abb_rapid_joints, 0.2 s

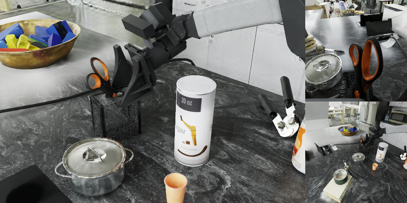R joints -18 140 119 -27 -62 -44, 582 -51 99, 57 74 -35, 79 -62 -2, 56. Camera 287 567 488, 28 -82 -50, -94 -33 0
MoveAbsJ [-18.5,140.2,118.6,-27.4,-62.1,-44.3], vmax, fine, tool0;
g_MoveTo 56.3;

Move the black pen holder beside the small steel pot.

MoveAbsJ [-18.5,139.8,120.1,-29.0,-62.1,-44.3], vmax, fine, tool0;
g_MoveTo 43.3;
